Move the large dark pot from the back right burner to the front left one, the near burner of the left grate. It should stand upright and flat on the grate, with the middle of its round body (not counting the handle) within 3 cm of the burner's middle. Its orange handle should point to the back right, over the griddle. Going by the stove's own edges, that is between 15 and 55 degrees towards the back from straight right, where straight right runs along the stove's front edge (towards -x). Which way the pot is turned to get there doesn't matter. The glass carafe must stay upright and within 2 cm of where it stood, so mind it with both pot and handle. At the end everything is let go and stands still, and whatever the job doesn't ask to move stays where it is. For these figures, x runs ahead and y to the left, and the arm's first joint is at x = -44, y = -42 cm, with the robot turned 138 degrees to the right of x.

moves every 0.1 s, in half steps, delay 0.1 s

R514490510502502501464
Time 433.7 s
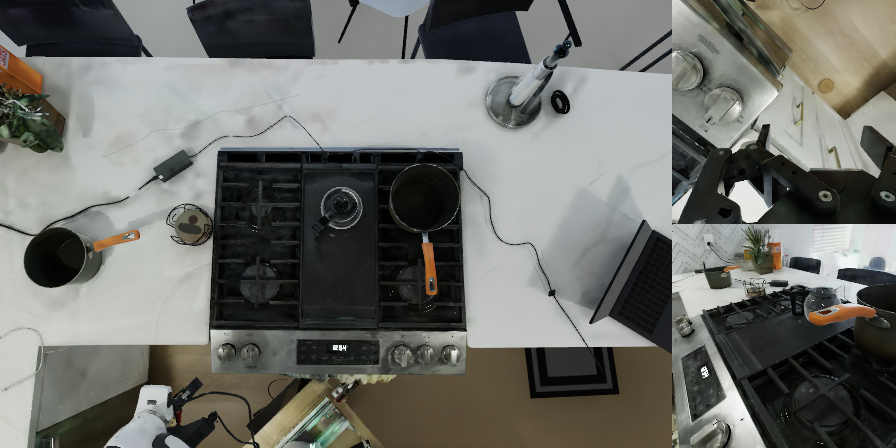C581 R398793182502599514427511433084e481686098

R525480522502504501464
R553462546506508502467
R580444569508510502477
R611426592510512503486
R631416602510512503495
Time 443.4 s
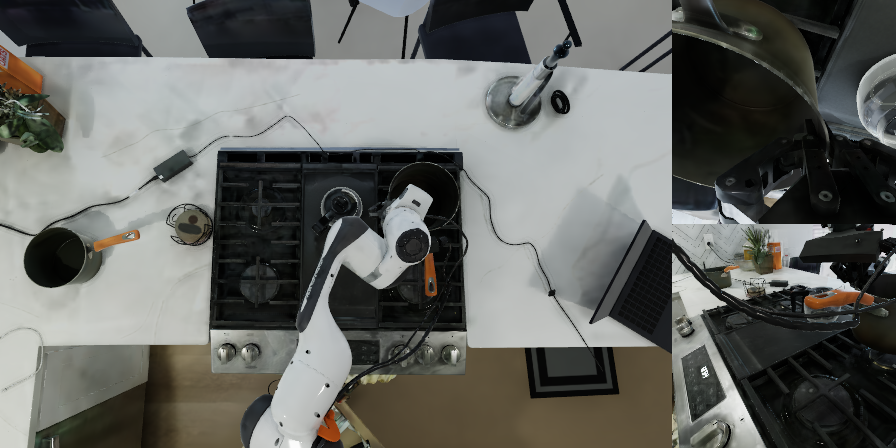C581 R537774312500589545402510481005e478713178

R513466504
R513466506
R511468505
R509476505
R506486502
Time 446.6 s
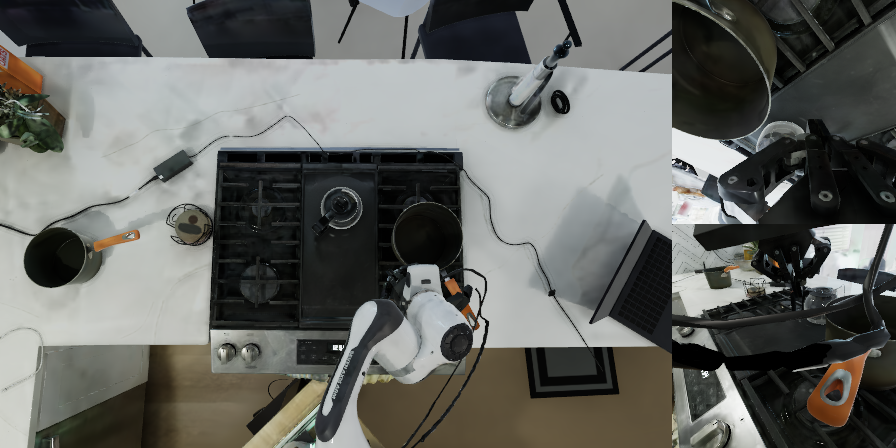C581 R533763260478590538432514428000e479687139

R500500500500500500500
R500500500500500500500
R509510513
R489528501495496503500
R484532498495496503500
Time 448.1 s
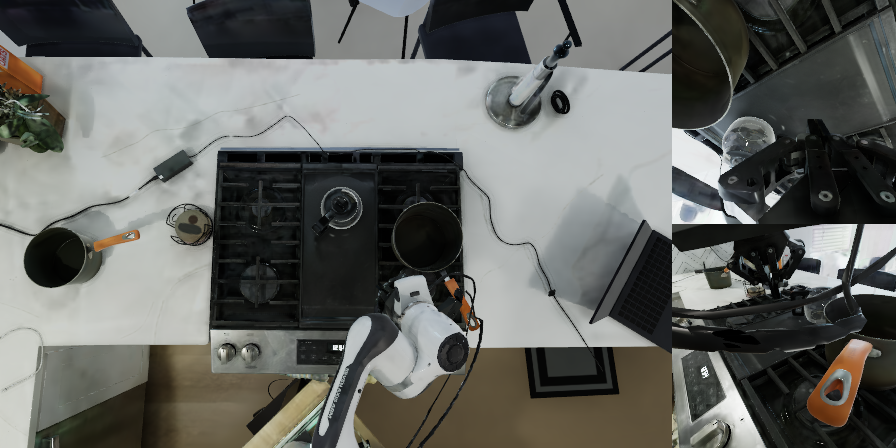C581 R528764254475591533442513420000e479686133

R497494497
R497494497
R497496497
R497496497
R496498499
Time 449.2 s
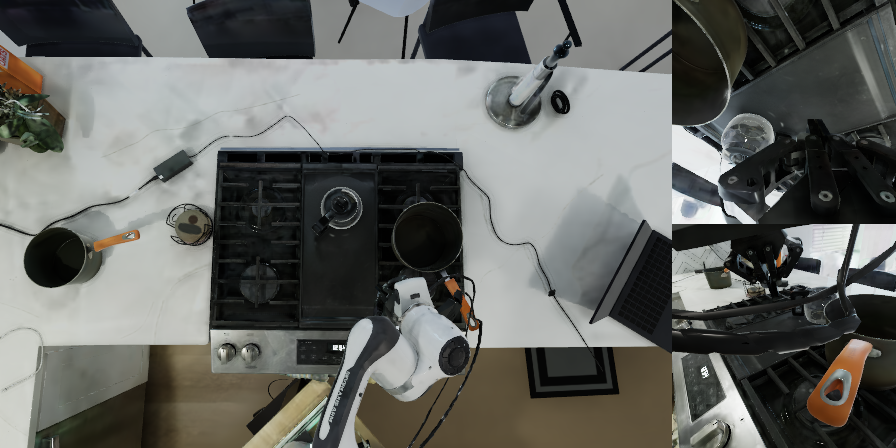C581 R528763253473590534441513420000e479685132

R538514548499524504540
R543516552498526501540
R557526570496532501537
R564534583494536500528
R559530577494532498519
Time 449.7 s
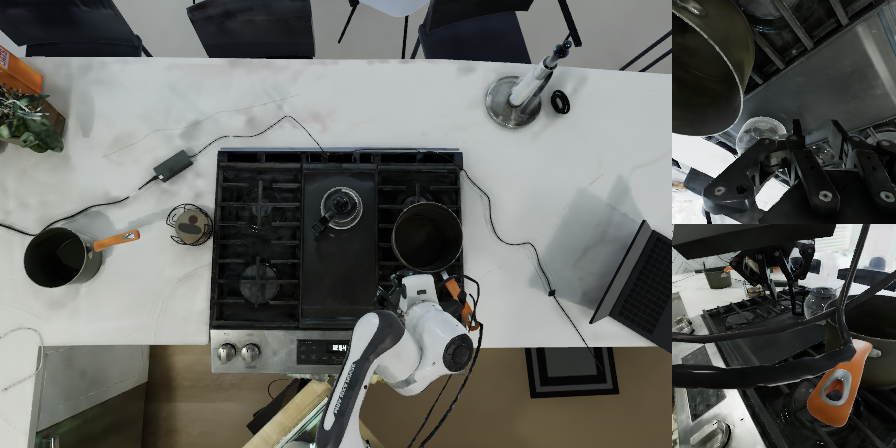C581 R531764258474589538433511427033e479687136

R559544579494532498510
R555554578494534498500
R547548568496530499500
R537554560497520497500
R529552552497514497500
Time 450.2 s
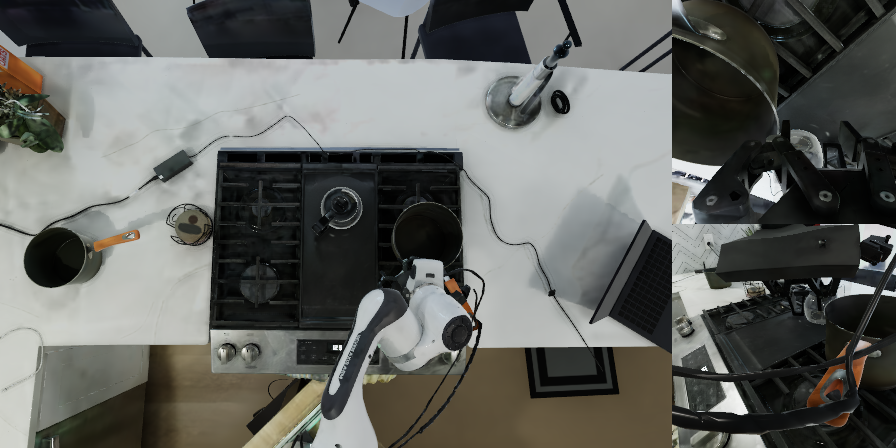C581 R537773267479589540421508439048e480690147

R524548548497510495500
R522544546499508496500
R522530540499506496500
R521524537500504494500
R522524533500504494500
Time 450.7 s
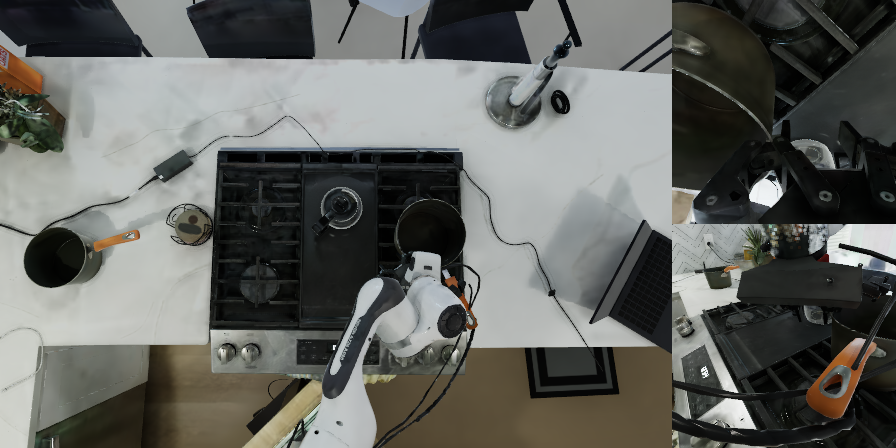C581 R537780271479589539419507442048e480693153

R518528530500504494500
R518534530500504494500
R516538530497502495500
R517542528497502495500
R520542526497502495500
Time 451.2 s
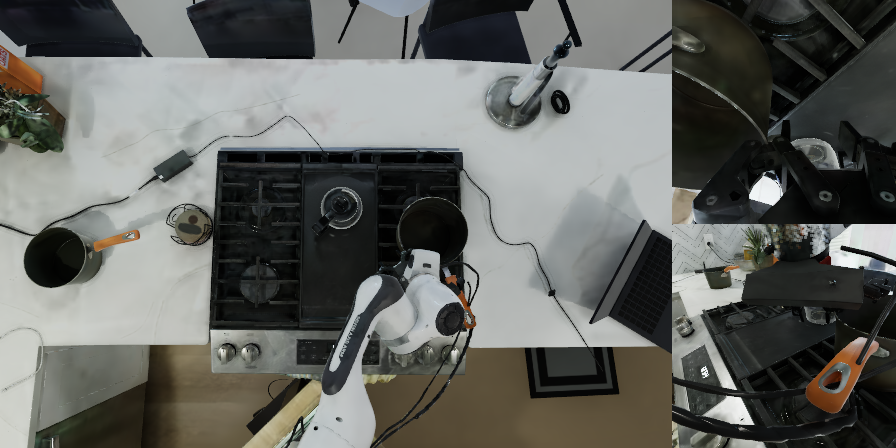C581 R537781273479589540419507442048e480694154

R521538523498502493500
R519538520498502493500
R520538518496502493500
R520538516495500495500
R518538516495500495500
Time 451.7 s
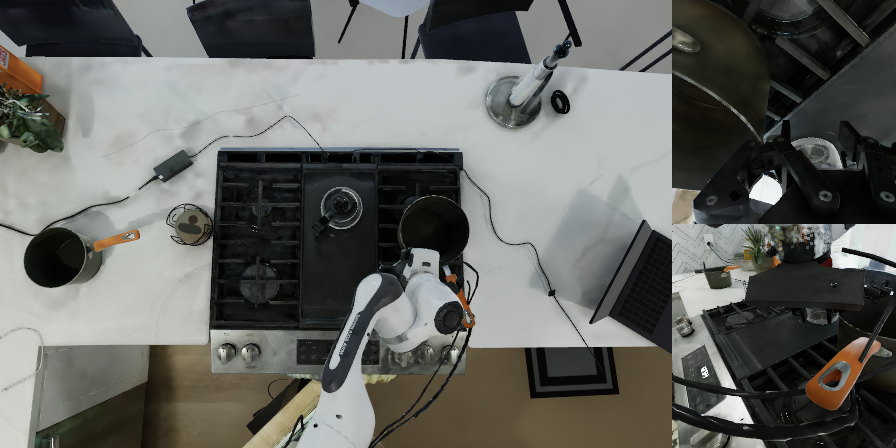C581 R537781274480589541418508443048e480694155

R518536516495500495500
R518536516495500495500
R518536516495500495500
R518536516495500495500
R517536513495502495500
R516536511495502496500
R514536510495502496500
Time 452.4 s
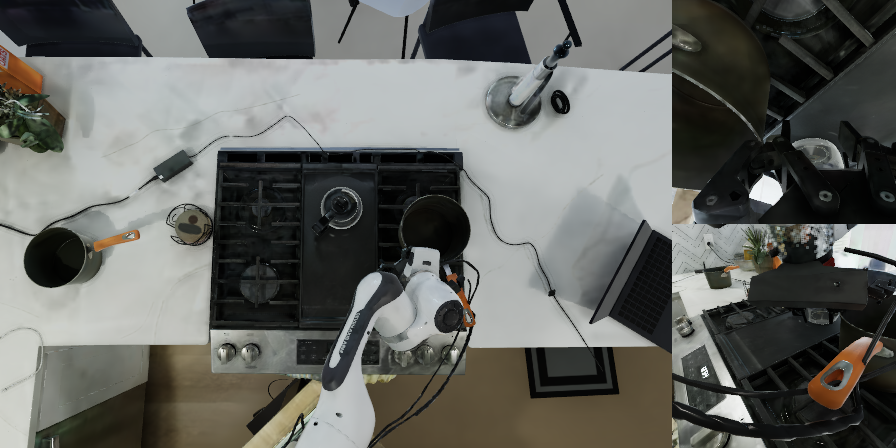C581 R538781275480589541418509443048e480694155

R512536508
R510530507
R510512509
R512500508
R515498506
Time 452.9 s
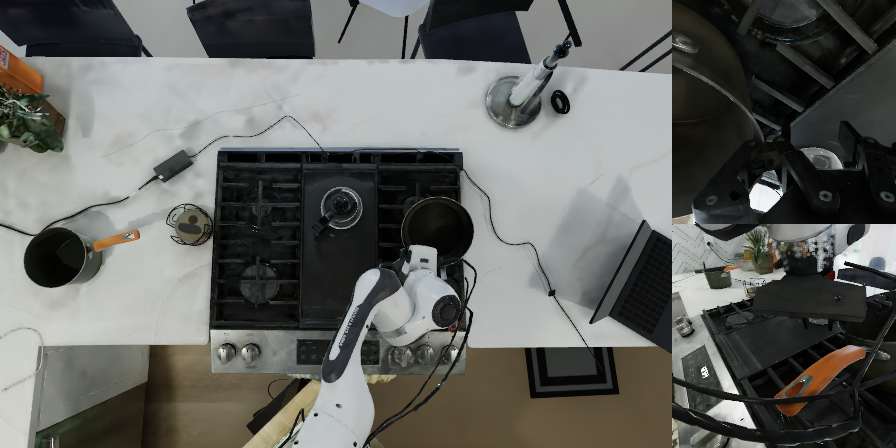C581 R537786275480590539419507442048e481696158

R517498507
R517498507
R517498507
R515498506
R515498506
R515498506
R515498506
R520490510
R525480513
R530472519
R533466522
R533462522
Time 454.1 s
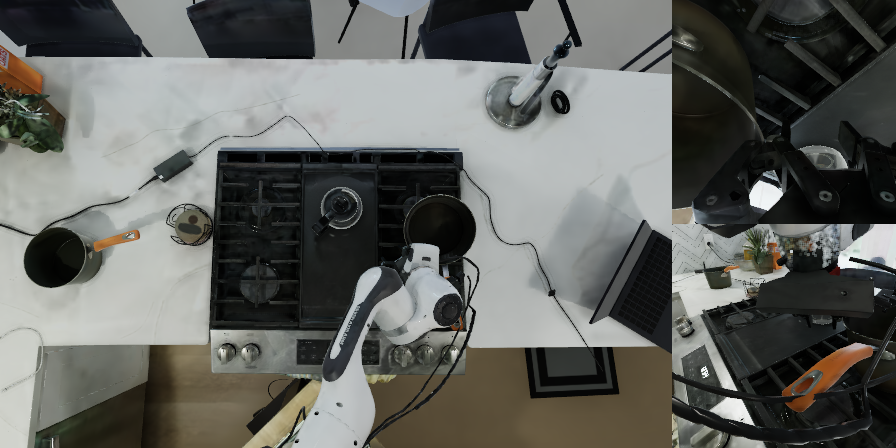C581 R539784277482590540419509443048e481696159

R531458523
R522440517498504501500
R514420510498508501500
R513400506500518500500
R515382504501524498500
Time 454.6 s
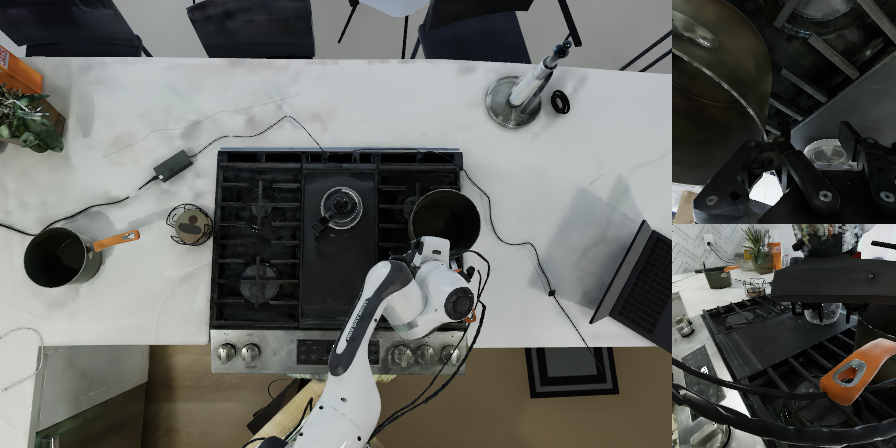C581 R544779281483590541417509444048e483699161

R526386503501532496500
R537394502501536496500
R535418502503530497500
R529440500503524497500
R521456500501518496500
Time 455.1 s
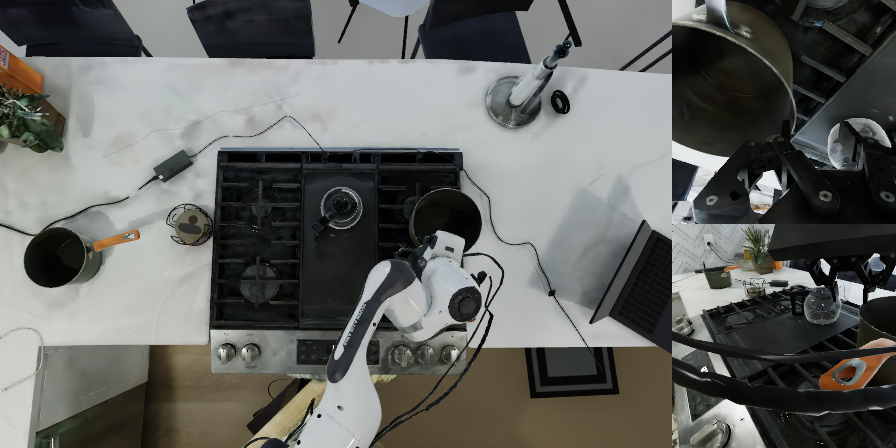C581 R550767283490589544409511459048e483698160

R520462502501516496500
R520462504501514496500
R521462506502514494500
R517464505502510494500
R513464504500508494500
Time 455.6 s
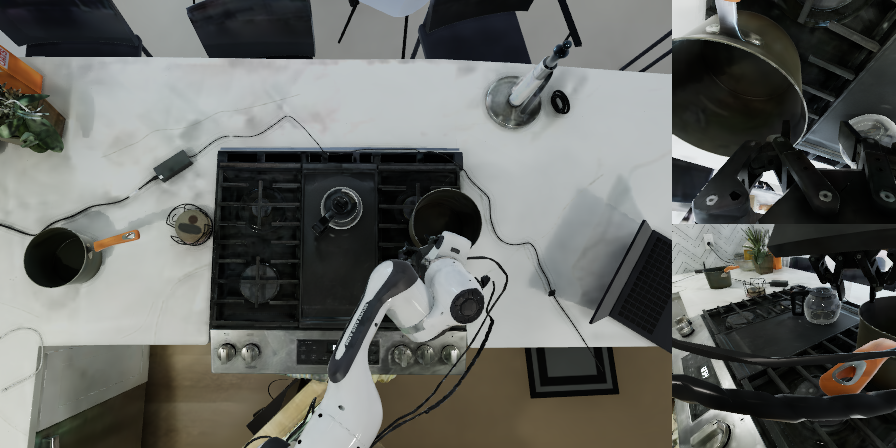C581 R553766284493589545407511465048e483698161

R508464502499506496500
R508464500499506496500
R506464500501506496500
R505464497501504496500
R503468497
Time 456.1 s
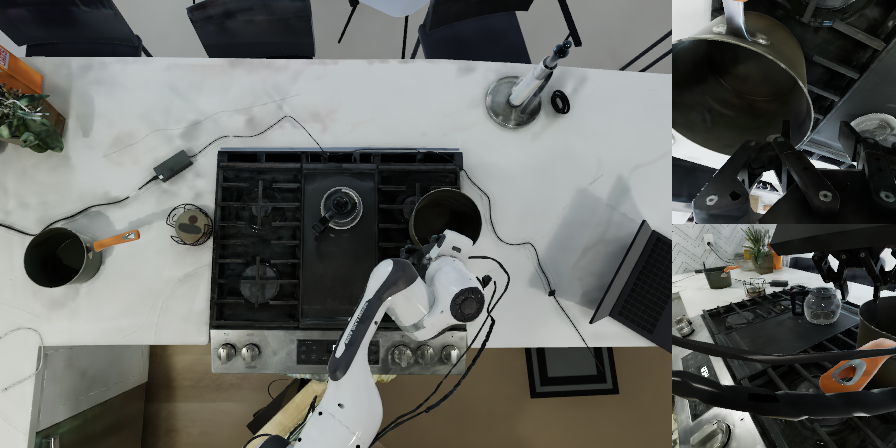C581 R555765285495589545406512467048e483699161

R497478497
R493486494
R491494493
R494498492
R494500492
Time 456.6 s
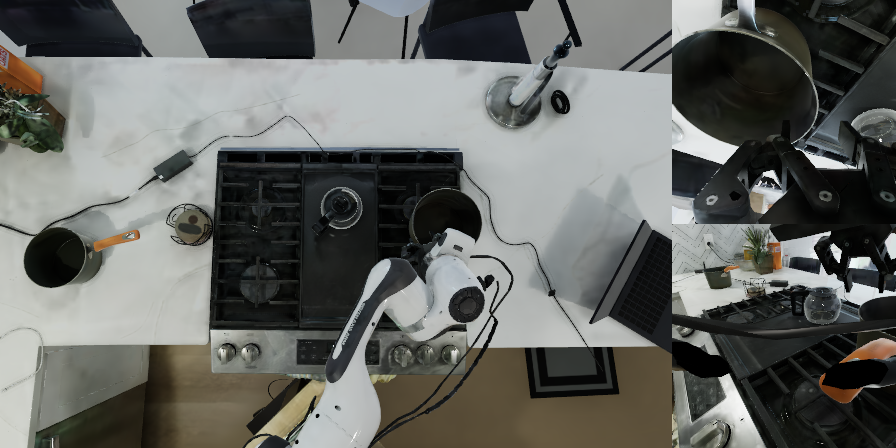C581 R555762285497589546406514468048e483698161

R494502492
R496504493
R495504495
R497504495
R497502497
